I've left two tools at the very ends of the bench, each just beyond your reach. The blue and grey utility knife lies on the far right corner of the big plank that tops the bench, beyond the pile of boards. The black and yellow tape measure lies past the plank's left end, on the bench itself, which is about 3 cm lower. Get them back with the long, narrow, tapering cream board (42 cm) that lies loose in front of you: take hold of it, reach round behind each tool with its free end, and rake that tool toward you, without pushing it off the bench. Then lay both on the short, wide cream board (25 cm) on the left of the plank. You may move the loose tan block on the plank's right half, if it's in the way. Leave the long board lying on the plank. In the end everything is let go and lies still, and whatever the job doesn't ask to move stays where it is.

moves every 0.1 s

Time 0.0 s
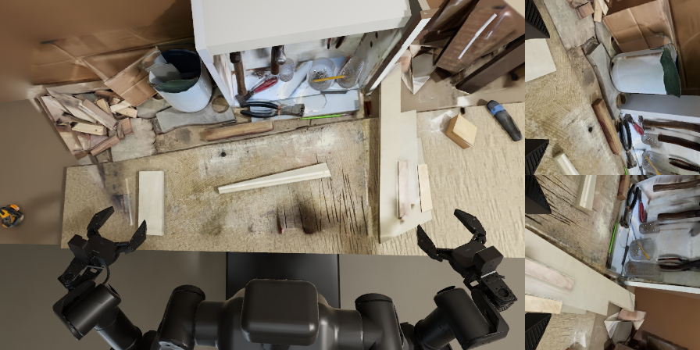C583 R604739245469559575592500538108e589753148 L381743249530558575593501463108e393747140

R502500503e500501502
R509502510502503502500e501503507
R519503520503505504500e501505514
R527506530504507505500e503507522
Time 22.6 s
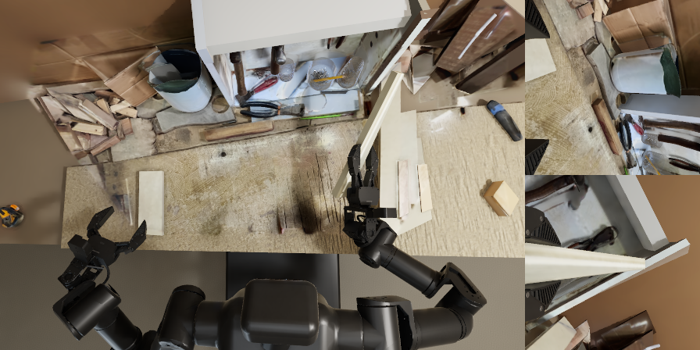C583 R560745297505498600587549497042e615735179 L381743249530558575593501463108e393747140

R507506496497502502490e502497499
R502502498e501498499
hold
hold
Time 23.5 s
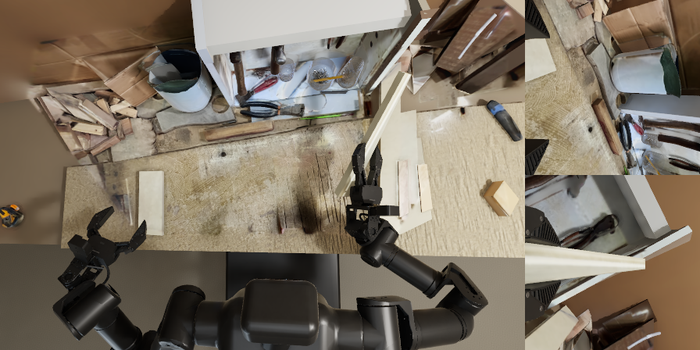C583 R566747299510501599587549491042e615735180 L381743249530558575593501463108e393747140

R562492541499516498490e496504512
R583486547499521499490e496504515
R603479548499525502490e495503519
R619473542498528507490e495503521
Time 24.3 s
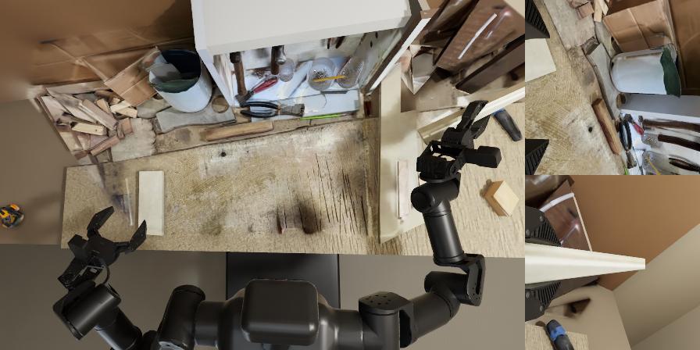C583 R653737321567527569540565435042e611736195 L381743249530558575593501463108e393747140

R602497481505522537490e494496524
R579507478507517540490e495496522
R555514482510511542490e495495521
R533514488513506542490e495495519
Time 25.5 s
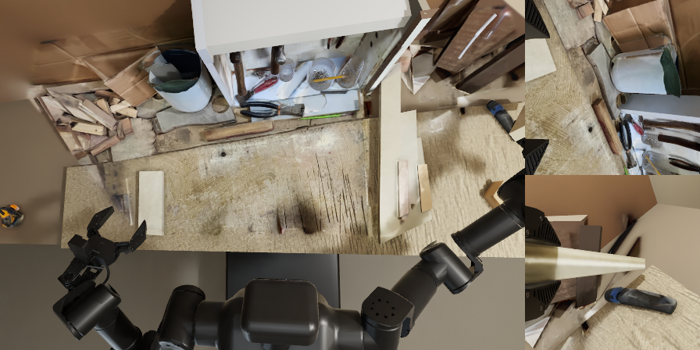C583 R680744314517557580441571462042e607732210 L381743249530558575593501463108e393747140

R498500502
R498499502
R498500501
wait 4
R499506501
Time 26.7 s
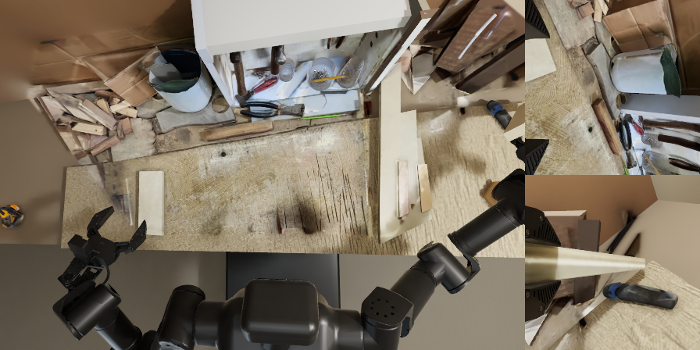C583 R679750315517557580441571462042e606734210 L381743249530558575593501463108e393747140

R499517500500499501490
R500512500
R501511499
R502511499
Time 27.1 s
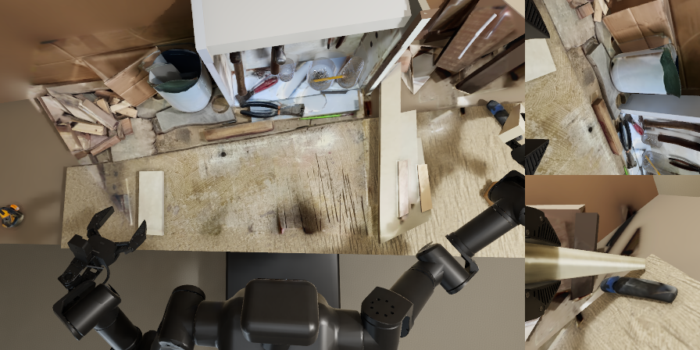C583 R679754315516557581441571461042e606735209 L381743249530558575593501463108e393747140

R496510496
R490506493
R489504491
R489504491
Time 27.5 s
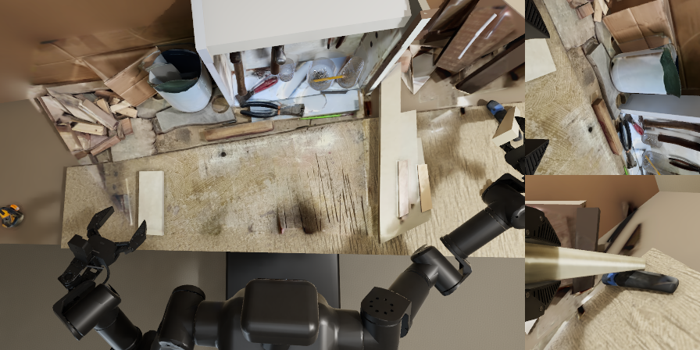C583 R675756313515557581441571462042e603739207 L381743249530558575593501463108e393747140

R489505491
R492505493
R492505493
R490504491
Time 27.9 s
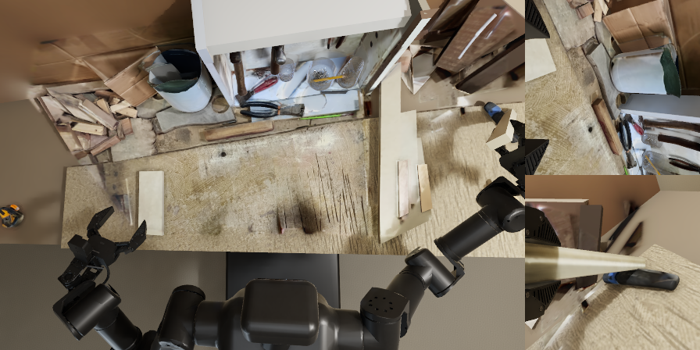C583 R671756311516556581441571462042e601744205 L381743249530558575593501463108e393747140

R488504490
R487504490
R487504490
R487504490
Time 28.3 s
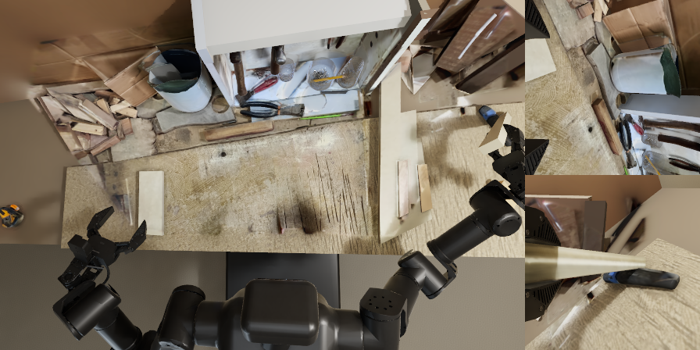C583 R666756308516557581441571462042e597748202 L381743249530558575593501463108e393747140

R488504490
R491504492
R491504492
R489504491
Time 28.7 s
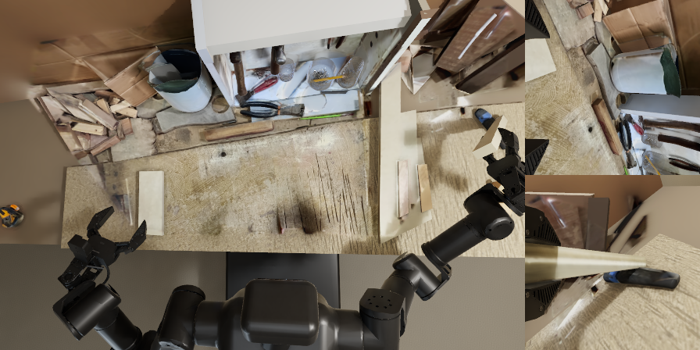C583 R662756305516557581441571462042e594751200 L381743249530558575593501463108e393747140

R488504490
R488504490e496508487
R488504490e497507486
R487505490
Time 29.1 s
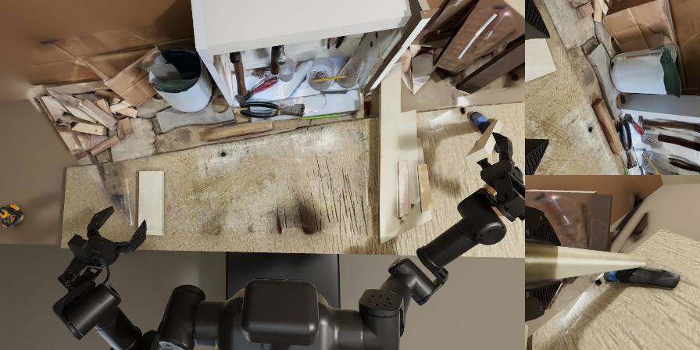C583 R657756301516556581441571462042e592754196 L381743249530558575593501463108e393747140

R486504491
R490504493
R491504492
R489504491e498505486
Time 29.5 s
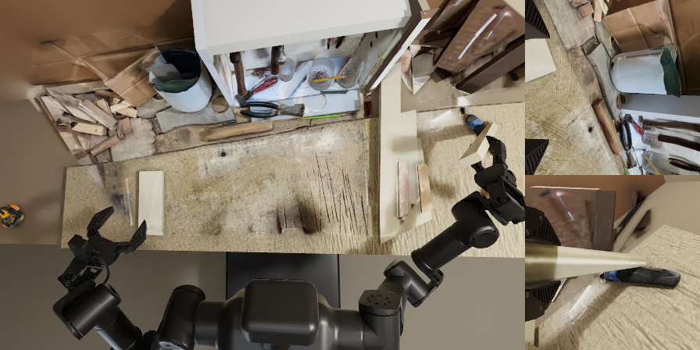C583 R653756299516556581441571462042e589757193 L381743249530558575593501463108e393747140

R488504490e498505484
R487504490
R487504490
R487504490
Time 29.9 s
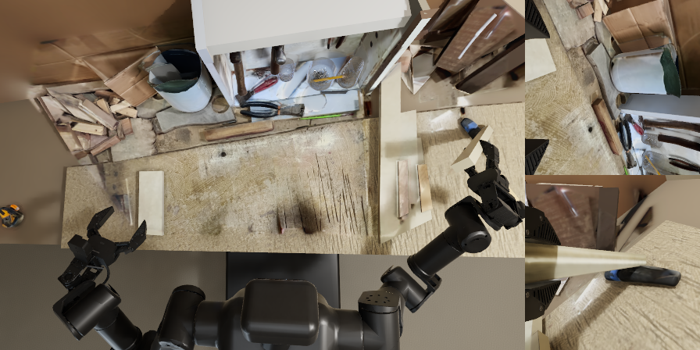C583 R649756296516556581441571462043e588759189 L381743249530558575593501463108e393747140

R487504490
R491503492e502501485
R491503492e504500482
R489504491
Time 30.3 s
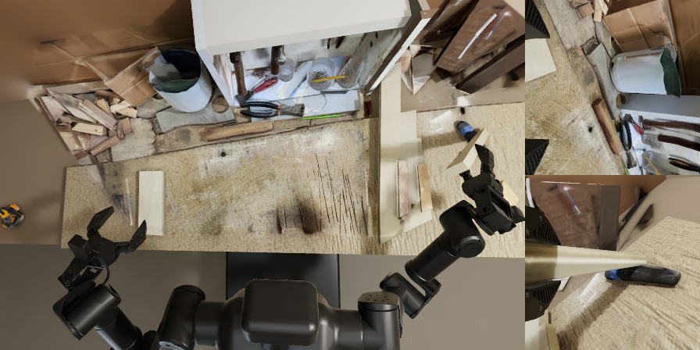C583 R644756293516556581440571462043e587760184 L381743249530558575593501463108e393747140

R487504491
R486504491
R486504490e500501483
R487504490e503499480
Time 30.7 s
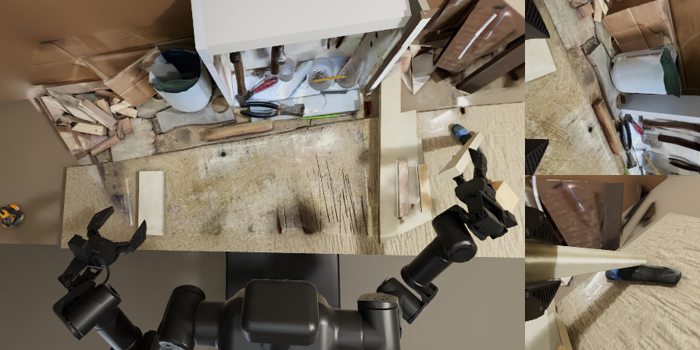C583 R639756289516556581440571463043e585761180 L381743249530558575593501463108e393747140

R487504490
R490504493
R489504493
R488504491e503498483
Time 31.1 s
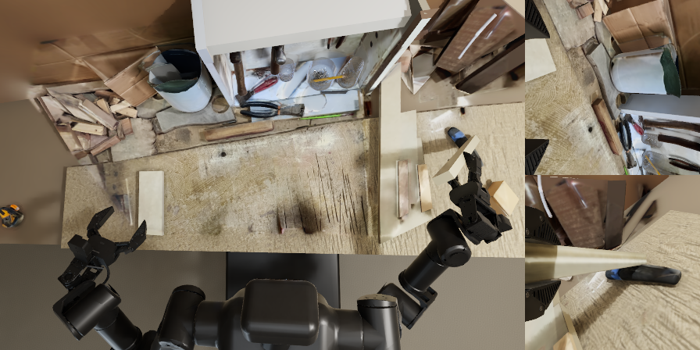C583 R635756287516556581440571463043e584762175 L381743249530558575593501463108e393747140

R486504490e504497480
R486505490
R487505491
R487504490
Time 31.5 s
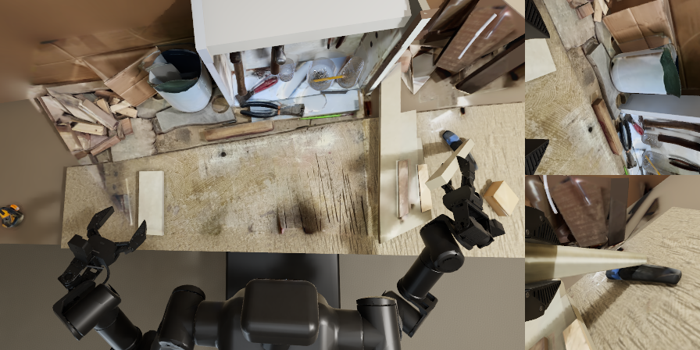C583 R630756284516556581441571462043e584762169 L381743249530558575593501463108e393747140

R486504490e502497483
R489505493e507494483
R496500497
R502494500
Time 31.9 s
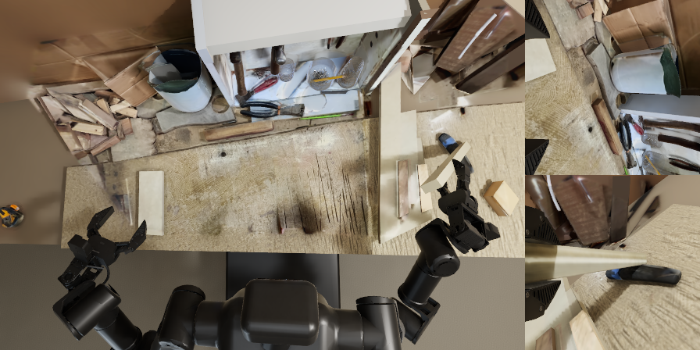C583 R627756282516557581441571462043e585760166 L381743249530558575593501463108e393747140

R503492502
R503488502
R502484501e517491501
R502482500e519489499
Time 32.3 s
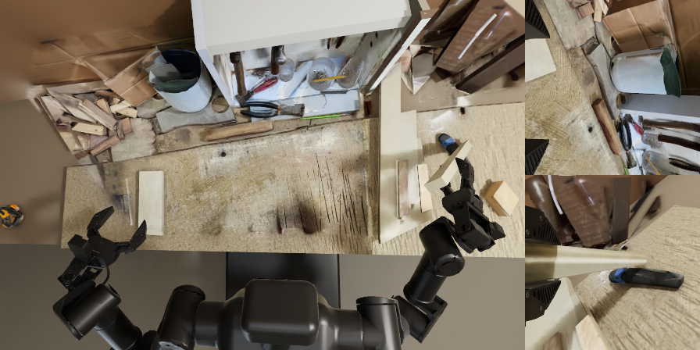C583 R627751282515557581440570462043e589758167 L381743249530558575593501463108e393747140

R502483500
R501485500
R502483500
R503482500e518487500
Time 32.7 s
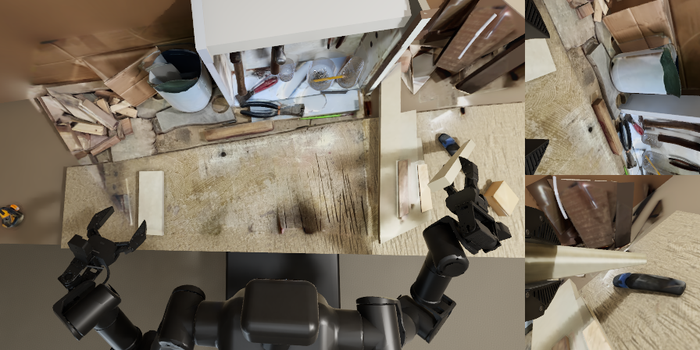C583 R627746282515558580440570461043e594755168 L381743249530558575593501463108e393747140

R503484500e520485498
R503491500
R502497500
R502499500
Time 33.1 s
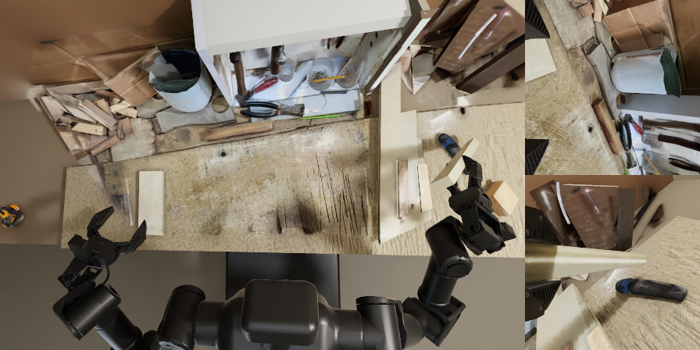C583 R627743282515557581440570461043e598752167 L381743249530558575593501463108e393747140

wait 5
R502500501500500498490e500500499
R503501505500500492490e501499496
R501503511501498483490e501498492
R495506516501494476490e501497487
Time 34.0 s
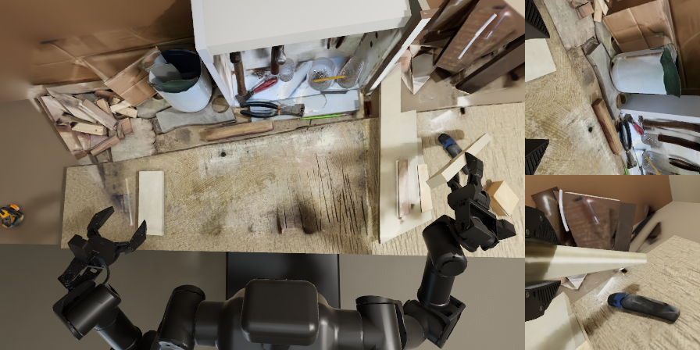C583 R630742284522554581450578463043e599752166 L381743249530558575593501463108e393747140

R485509520501490472490e501496484
R471511523501485468490e502494482
R452516524502480467490e502493480
R433524521502475468490e501492479
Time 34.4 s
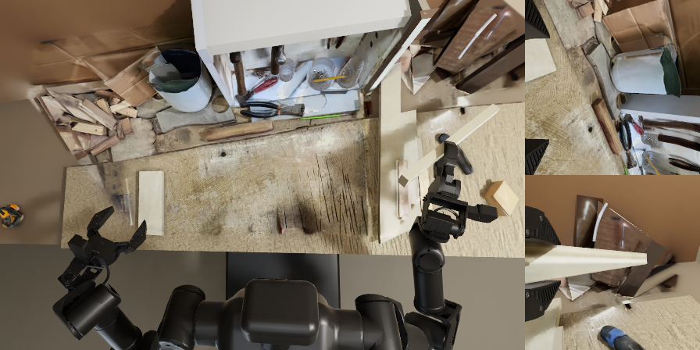C583 R617744295526536590504592462043e599749158 L381743249530558575593501463108e393747140

R414533513502470471490e501491478
R399542502501466475490e501490478
R392550488500465480490e501490479
R393553474499466485490e501490481
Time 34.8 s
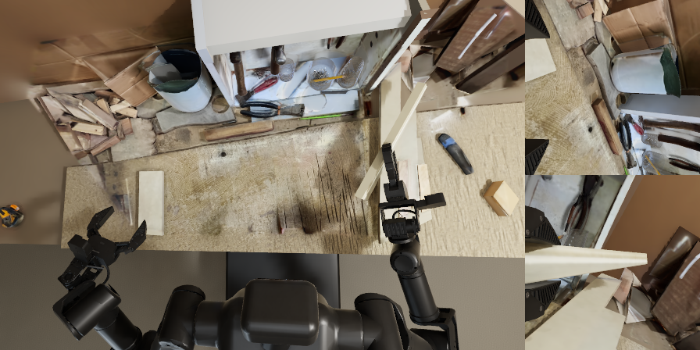C583 R577759296493528596550584479043e600746150 L381743249530558575593501463108e393747140

R402551463498468489490e501490482
R417545459497472493490e501491485
R438534463497480496490e500493489
R463520475498488499490e500496493
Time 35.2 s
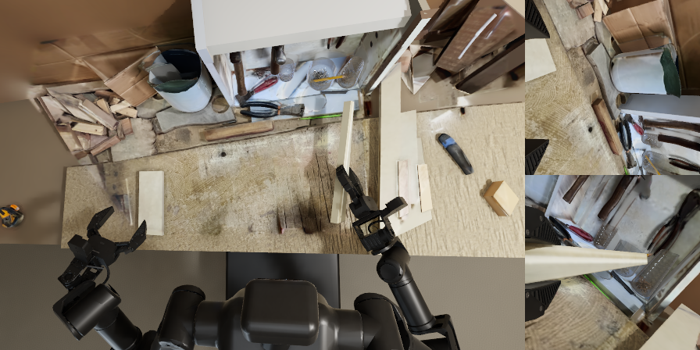C583 R547775282464533587562578496043e600743145 L381743249530558575593501463108e393747140

R484508489499495500490e500498497
R497502498
hold
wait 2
R495498501502499500490e499502502
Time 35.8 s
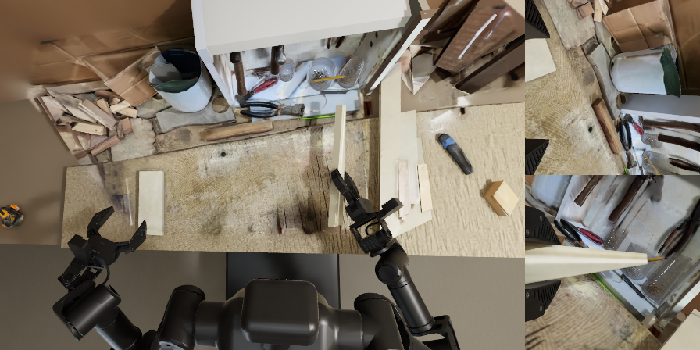C583 R544776281461533586563578498043e600743145 L381743249530558575593501463108e393747140

R483492505505495500490e498506507
R465484509510489499490e496513515
R448476512516484498490e493519523
R432471509519479498490e490523531
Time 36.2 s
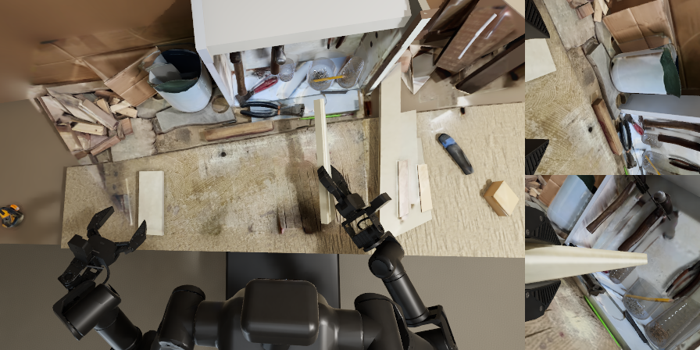C583 R532771284450523584564575517043e599746150 L381743249530558575593501463108e393747140

R419469503522474497490e489524539
R410469494524470495490e488523546
R405474483524466493490e486521553
R405482473524464490490e485517558
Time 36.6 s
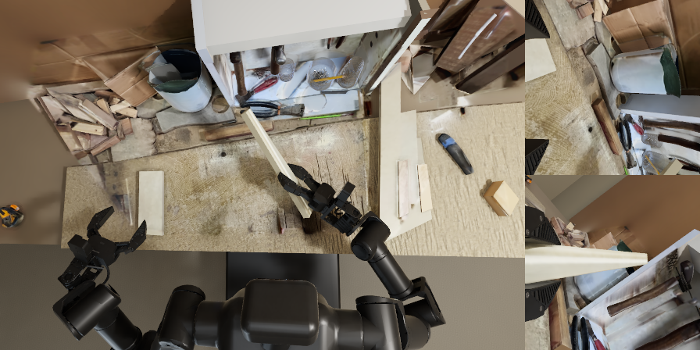C583 R492760279416505554548553570043e594755170 L381743249530558575593501463108e393747140

R413493465524463487490e485512561
R424507459523462484490e485505563
R439519459521464481490e485499562
R457529464518467478490e486493560
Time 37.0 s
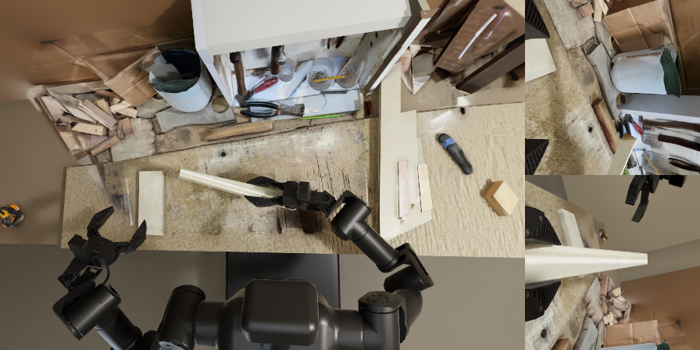C583 R465767262402519508511519597043e589757193 L381743249530558575593501463108e393747140

R474534472516470477490e487489556
R489535483515474478490e488485550
R500533491512479479490e490484542
R507528498510484481490e492485534
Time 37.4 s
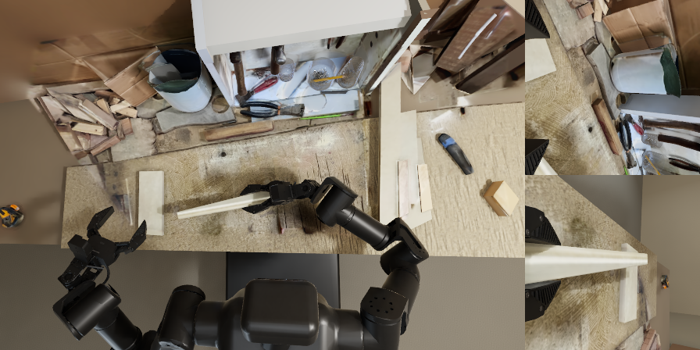C583 R462782255415550481480503598043e585752211 L381743249530558575593501463108e393747140

R508519502507489486490e494488525
R504510503504494492490e496492515
R500503502502498497490e498497507
hold
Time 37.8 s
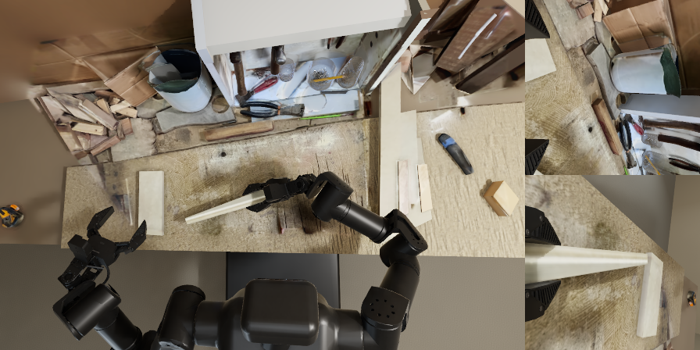C583 R464786256423560478473500596043e584749216 L381743249530558575593501463108e393747140

hold
R499498500
R499498500
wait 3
R499506500
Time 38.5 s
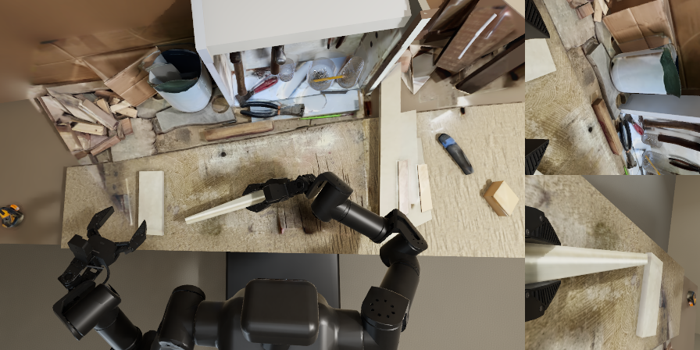C583 R464786256423560478473500596043e584749216 L381743249530558575593501463108e393747140

R499512500
R500517499
R500517498499499499490
R500517498
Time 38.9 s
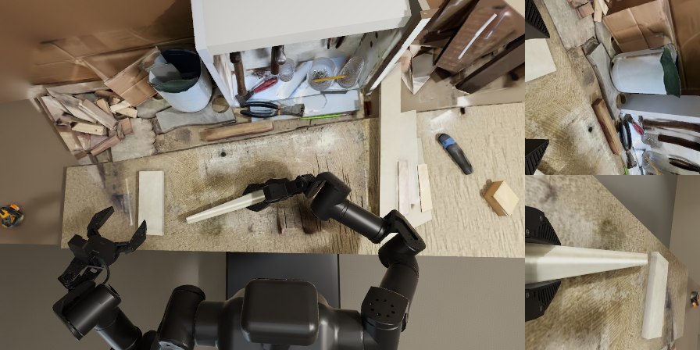C583 R463791256423560478472500596043e583750216 L381743249530558575593501463108e393747140

R500517498
R501514498
R501511498
R500509499
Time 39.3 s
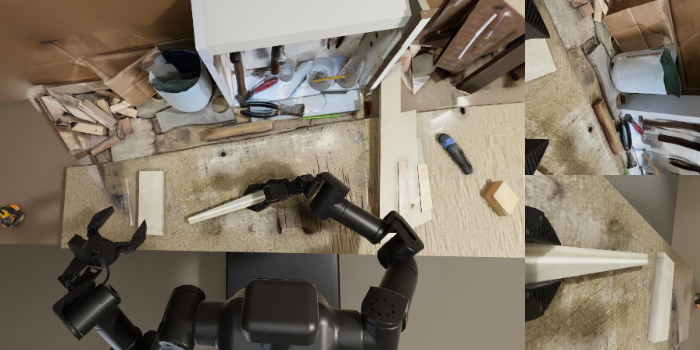C583 R464796256423560478472500596043e582751215 L381743249530558575593501463108e393747140

R500507499500500500539
R500504498500500500539
R501503498500500499535
R501503498500500499518
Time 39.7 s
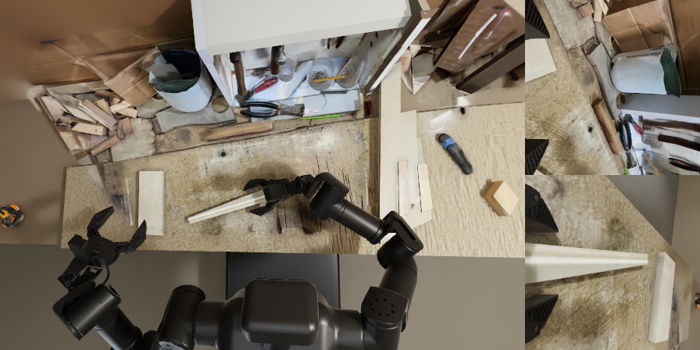C583 R463796256423560478472500596077e582751215 L381743249530558575593501463108e393747140

R501503499499500500506
R501503499
R501502499
hold
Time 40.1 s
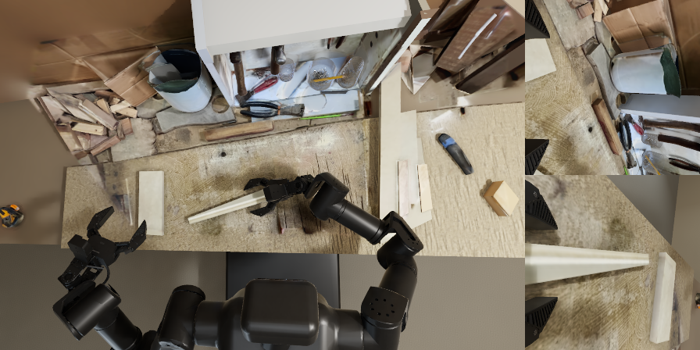C583 R463797256423560478472500596080e582751215 L381743249530558575593501463108e393747140

hold
R500494499
R500488500
R500485501
R502484503
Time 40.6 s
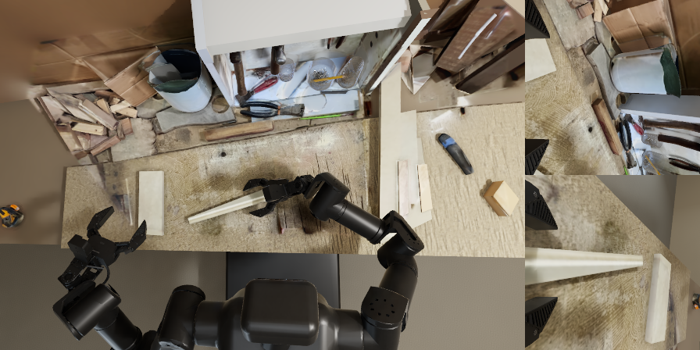C583 R463793255423560477472501596080e582751215 L381743249530558575593501463108e393747140

R502484502
R501484503
R501484502
R501484502
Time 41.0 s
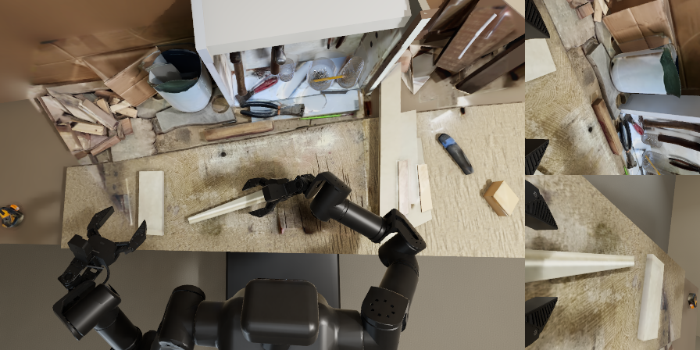C583 R463787255423560477472501596080e583749217 L381743249530558575593501463108e393747140

R501490502
R501496503
R501499502
R501499502
R501499502
R501499502
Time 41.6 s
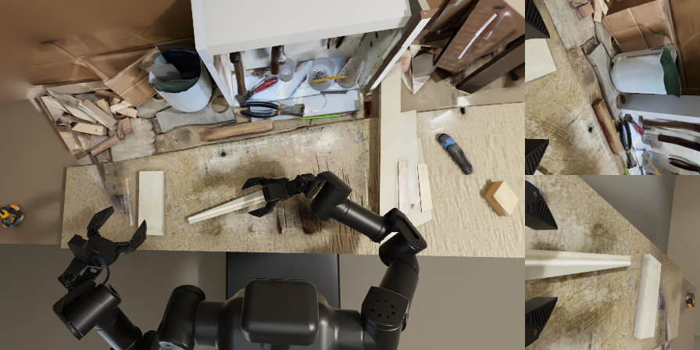C583 R463785255423560477472501596080e583749217 L381743249530558575593501463108e393747140

hold
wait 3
R514502516501502498500e505496502
R552502558504508493500e518485505
R606495608507516487500e534471507
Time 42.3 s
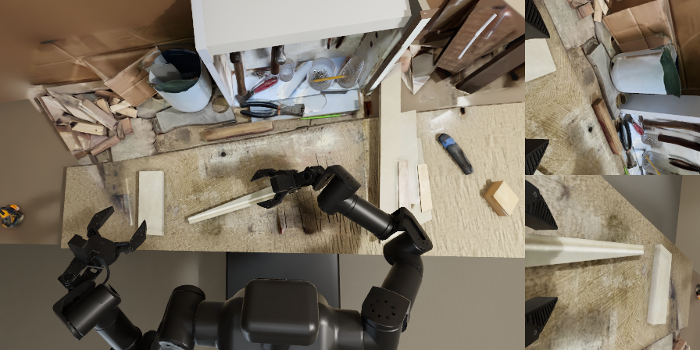C583 R477785269426565483478500597080e588745218 L381743249530558575593501463108e393747140

R581492582506513491500e525478505
R609475589507517490500e530471502
R660451597507521487500e540458499
R630456582508519490500e532465498
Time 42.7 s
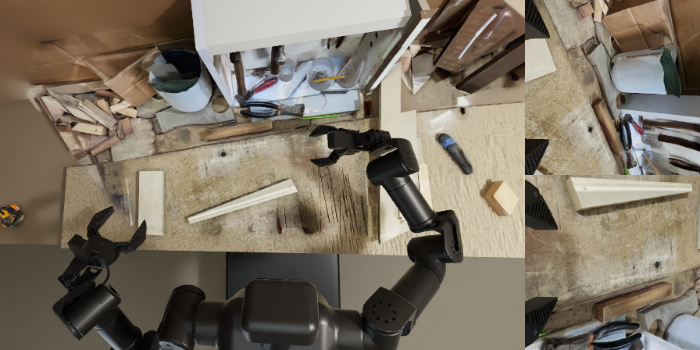C583 R528774305437577506502493600080e601732219 L381743249530558575593501463108e393747140

R627439556508518493500e529465494
R645426536505519493500e531461489
R617437533506518495500e524468491
R581448513505512498500e516477492
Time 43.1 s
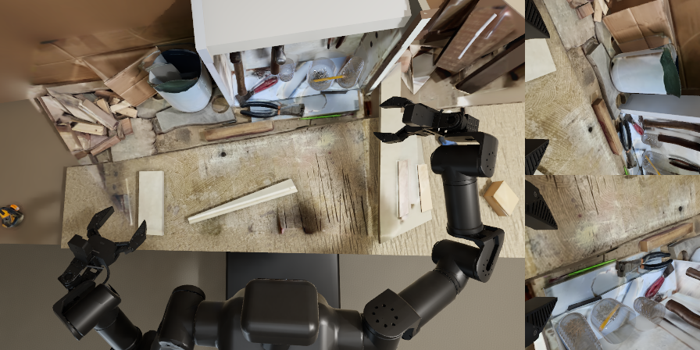C583 R574750317446580524522486597080e611719215 L381743249530558575593501463108e393747140

R558466500502507498500e511484493
R544472504503507498500e509488494
R509493501
R499502500
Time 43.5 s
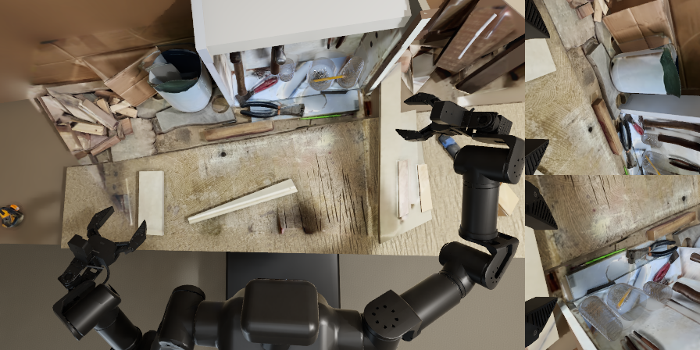C583 R587742317449581529528484595080e614716213 L381743249530558575593501463108e393747140

R499502500
R499502500
R499502500
R499502500
hold
R517514502498506500500e502502496
R564546504494522499500e505506487
R622583492489540495500e510509476
R590561487491529495500e508506482
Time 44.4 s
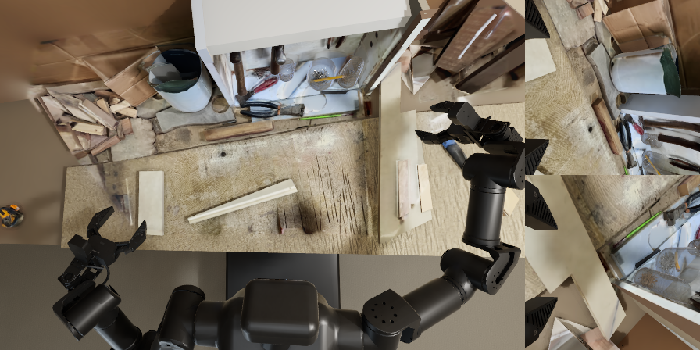C583 R615762317463585537557490582080e616718209 L381743249530558575593501463108e393747140

R601565467489530492500e508504481
R621568453488535488500e508502480
R589550457490525492500e506501485
R546524471495512495500e504500491
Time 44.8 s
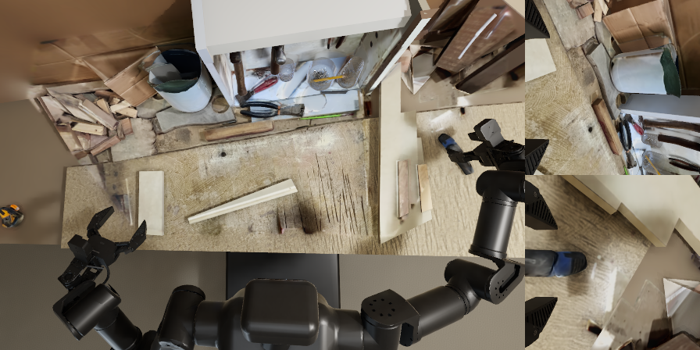C583 R650783303486593535581490557080e618719203 L381743249530558575593501463108e393747140

R522509487498505497500e502500496
R512505492498503499500
hold
hold
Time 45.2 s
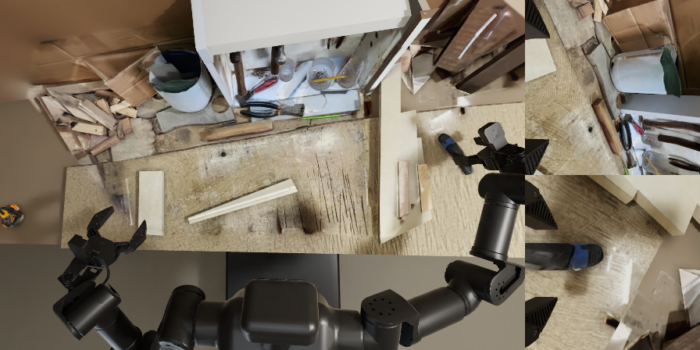C583 R654785300489594534583490555080e618719202 L381743249530558575593501463108e393747140

hold
hold
L502501502500501500500e499500501
L509506509500505501500e496498503
L519512519500511502500e491497505
